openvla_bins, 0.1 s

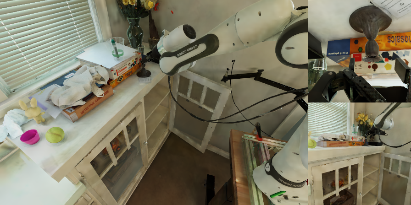R -42 -248 891, -54 10 84, -70 49 -51, 67. Camera 932, 0 -72 -69

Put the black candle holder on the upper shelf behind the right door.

125 129 133 128 128 128 194
